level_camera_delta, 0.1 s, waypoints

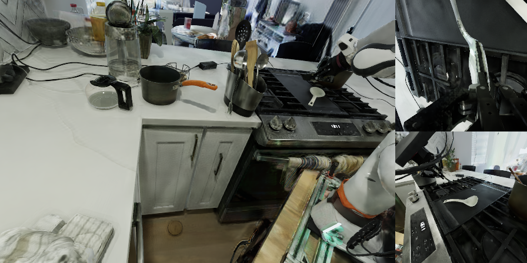R 608 296 865, -19 79 58, 3 60 -80, 4. Camera 475, 10 63 77, 99 -16 0

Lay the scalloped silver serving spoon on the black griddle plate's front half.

R520560520515472468496
